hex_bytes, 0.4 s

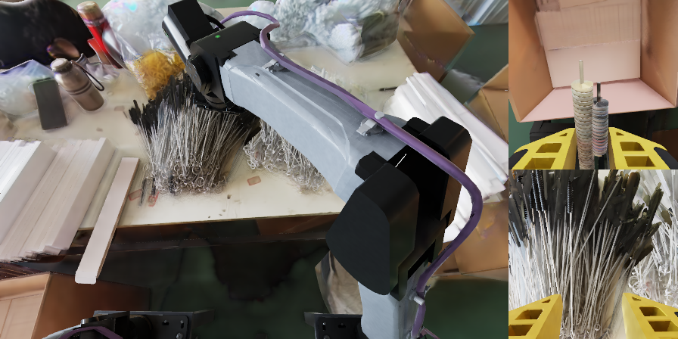R -85 357 387, -12 78 61, 98 20 -6, 40. L -665 405 -150, -14 99 -2, -5 1 100, 18. Camera 570, -3 87 50, 100 4 0

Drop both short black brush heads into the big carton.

8008008008008008009098018068048047FA7FCFFF
